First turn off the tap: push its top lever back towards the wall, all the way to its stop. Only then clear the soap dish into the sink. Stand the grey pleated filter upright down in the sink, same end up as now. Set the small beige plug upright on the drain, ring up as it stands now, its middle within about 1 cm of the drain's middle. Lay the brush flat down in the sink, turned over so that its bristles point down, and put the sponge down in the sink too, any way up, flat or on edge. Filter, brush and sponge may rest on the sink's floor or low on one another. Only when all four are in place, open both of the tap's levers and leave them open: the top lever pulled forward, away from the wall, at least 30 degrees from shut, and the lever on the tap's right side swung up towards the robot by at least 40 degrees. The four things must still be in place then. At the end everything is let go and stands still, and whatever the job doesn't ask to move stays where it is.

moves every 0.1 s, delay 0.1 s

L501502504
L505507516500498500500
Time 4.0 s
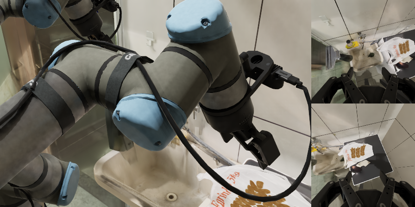C530 R543600375541587527555500417087 L467604495540588525554499416088

L511515534499496501500
L518525550498495501500
L524535561498494502500
L530545567499492502500
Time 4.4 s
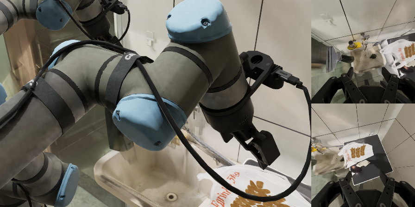C530 R543600375541587527555500417087 L471610509538589526558499419088

L535556569499491502500
L539565566499491501500
L541574560499491501500
L541578551499490501500
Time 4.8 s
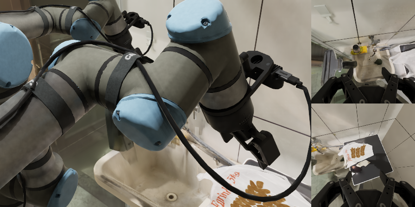C530 R543600375541587527555500417087 L484631534533590529567499426088

L539579542499491501500
L534574531500492501500
L529564522500493500500
L521550514500495500500
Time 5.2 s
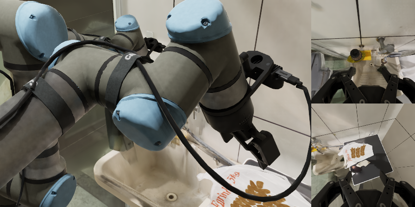C530 R543600375541587527555500417087 L498659549529590532575500434088

L513532508500497500500
L505514503
L501503500
hold
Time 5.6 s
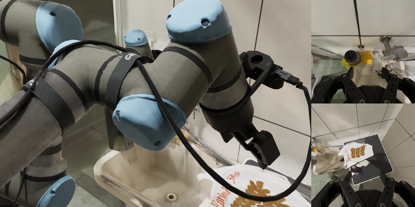C530 R543600375541587527555500417087 L503669552527590533577500436088

hold
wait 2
L507500508
L519501522
L524501528
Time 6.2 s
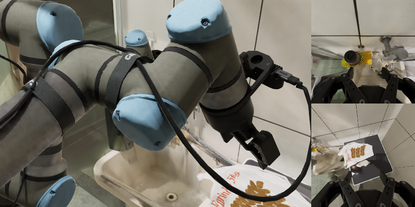C530 R543600375541587527555500417087 L503670552527590533577500437088

L515502518
L504501505
hold
hold
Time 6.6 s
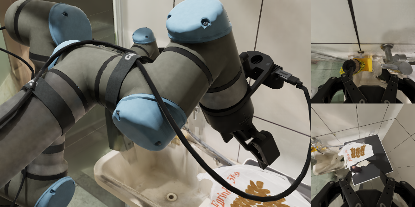C530 R543600375541587527555500417087 L509670559527590533577500436088

hold
L501500501
L501500502
L502500503
L502500503
L502500502
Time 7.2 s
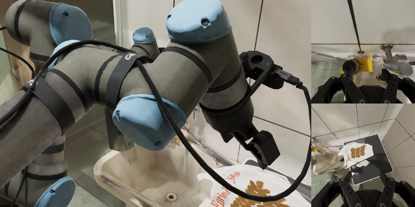C530 R543600375541587527555500417087 L509670559527590533577500436088

hold
L502500501
L502500502
L502500503
L501500502
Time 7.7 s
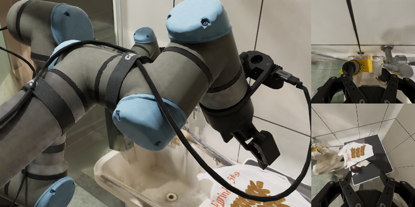C530 R543600375541587527555500417087 L510670560527590533577500437088

L502499502
L500500500
hold
L499500499
hold
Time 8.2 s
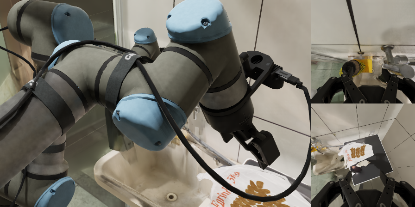C530 R543600375541587527555500417087 L510670560527590533577500437088

L483484505497504502500
L466469511495508505500
L454457517493513507500
L455459518492515508500
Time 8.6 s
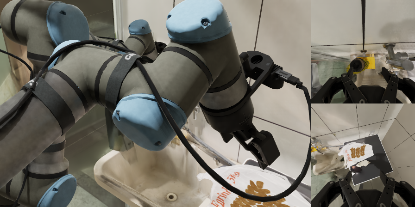C530 R543600375541587527555500417087 L504666562526592529574500433088

L472474513495510505500
L489489506498504502500
hold
hold
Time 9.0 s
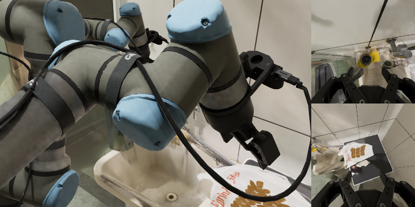C530 R543600375541587527555500417087 L493656566522596519565500424088

hold
L506522506
L517565514
L520583514
L512555507
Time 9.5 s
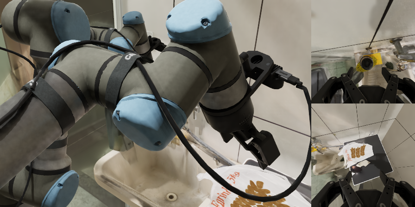C530 R543600375541587527555500417087 L496669569523595519565500424088

L503517501
hold
hold
hold
L499501499500500500460
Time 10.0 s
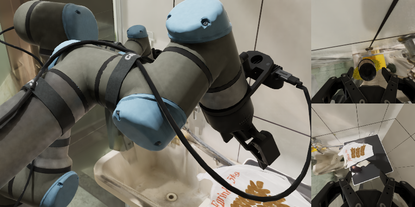C530 R543600375541587527555500417087 L498678570523595519565500424088

L499501499500500500460
L500500500500500500460
L500498501500500500469
L500498501500500500483
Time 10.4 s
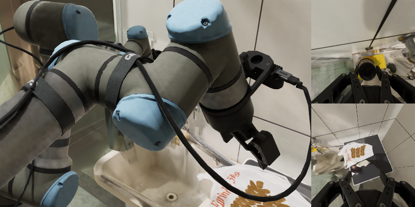C530 R543600375541587527555500417087 L498678570522596519565500424057

L500499500500500500486
L499482500500500500486
L499465499501500500486
L487453489504503502490
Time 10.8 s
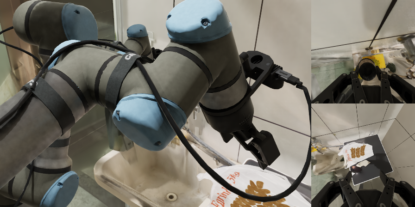C530 R543600375541587527555500417087 L498675570522596519565500424055

L476454479508506504490
L467456470510509506490
L466457469511509506490
L478473480507506504490
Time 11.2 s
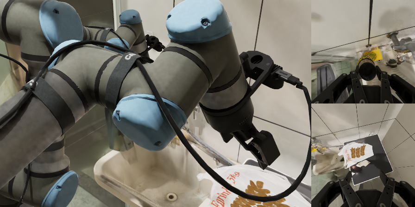C530 R543600375541587527555500417087 L489658562519594527559511420055

L490489492503502502490
hold
hold
hold
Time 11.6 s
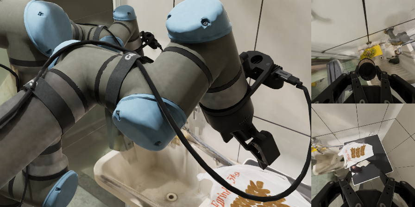C530 R543600375541587527555500417087 L485653559518594530556516418055

hold
L509524488497504502490
L528581456492516509490
L542645409487530517490
L529612426490523514490
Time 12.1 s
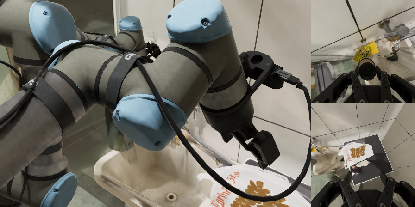C530 R543600375541587527555500417087 L491671549514596522544514411055

L515614408490525515490
L501608399490527516490
L500592411491523514490
L494547450495513508490
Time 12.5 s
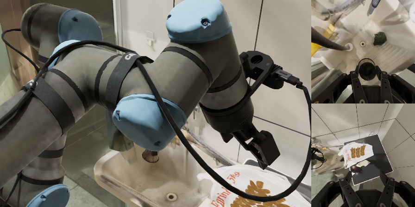C530 R543600375541587527555500417087 L498711518501600508513507401055

L497516483498504503490
L497513485498504502490
hold
hold
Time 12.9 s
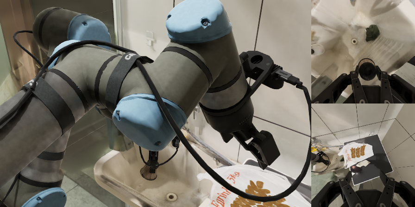C530 R543600375541587527555500417087 L496723505495600503501503400055

hold
hold
L503506503500500499490
L514522510500499496490
L527546519499498491490
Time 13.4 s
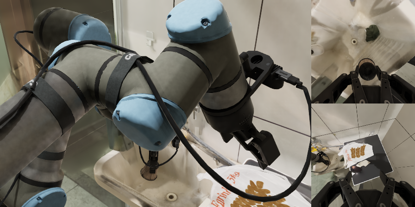C530 R543600375541587527555500417087 L497724506496600503501503400055

L536568524499497487490
L538584525499497485490
L535592520499497485490
L528592513499497485490
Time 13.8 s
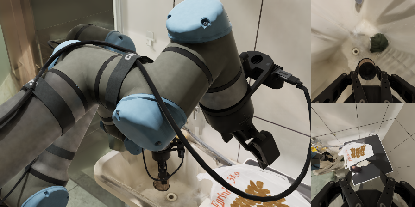C530 R543600375541587527555500417087 L510749514512599502505502400055

L520583505499498486490
L512567500499499488490
L506543499500499493490
L502519499500500497490
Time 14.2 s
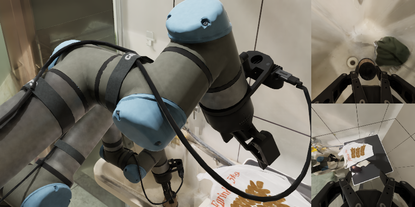C530 R543600375541587527555500417087 L517777516528596502507500400055

L501504500
hold
hold
hold
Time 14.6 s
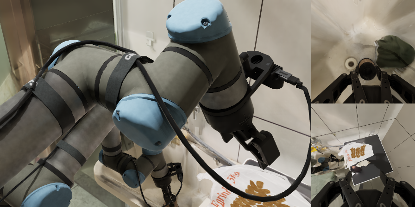C530 R543600375541587527555500417087 L517780516530596502507500400055

L500500500500500500514
L500499500500500500514
L500499500500500500514
L500499500500500500506
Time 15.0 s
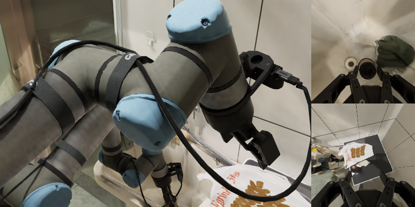C530 R543600375541587527555500417087 L517780516530596502507500400065

L494481500501499500500
L488462500503498500500
L483444503509495499500
L482442505513493499500
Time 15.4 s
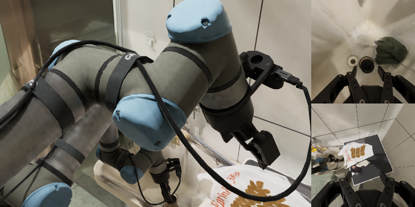C530 R543600375541587527555500417087 L514772516530595505509502400068

L481440506516491499500
L481441506516491499500
L482441510513489499500
L483441514510487499500
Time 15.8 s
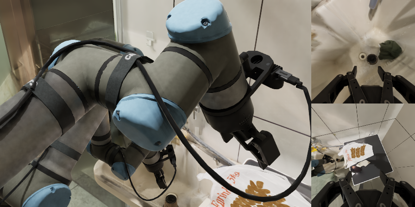C530 R543600375541587527555500417087 L507750518529592526520521404068

L486442521505484498500
L486444524502482497500
L487445527500480497500
L487445527500480497500
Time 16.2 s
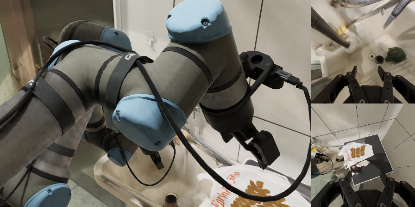C530 R543600375541587527555500417087 L503731525526589537537526411068

L488445528499480497500
L488444528499480497500
L489445529499481497500
L490445530499481497500
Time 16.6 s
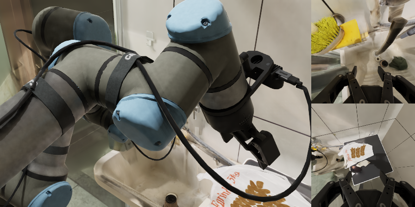C530 R543600375541587527555500417087 L497708536518589542562523425068

L495448535496484496500
L499450538493487496500
L504454542490491495500
L505456543489493494500
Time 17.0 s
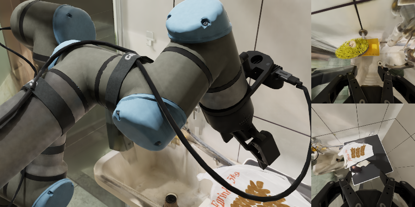C530 R543600375541587527555500417087 L495690549514591539576515437068

L507458545488493494500
L507458545488493494500
L505474528493496497500
L501491511497499499500
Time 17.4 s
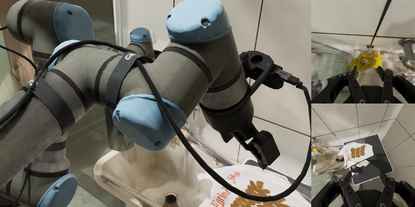C530 R543600375541587527555500417087 L498675563517595528582502443068

L500503499
hold
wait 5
L502513504
L507538510
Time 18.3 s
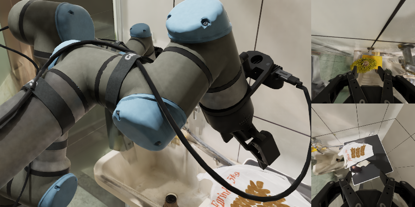C530 R543600375541587527555500417087 L498673566518595526582500443068

L508548511
L505532506
L501510501
hold
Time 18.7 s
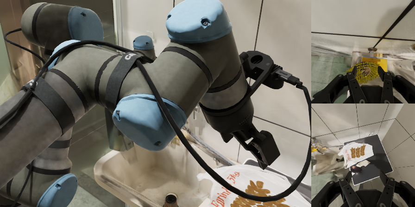C530 R543600375541587527555500417087 L500686569518595526582500443068

hold
hold
L500500500500499500460
L500500500500500500460
L500499500500500500460
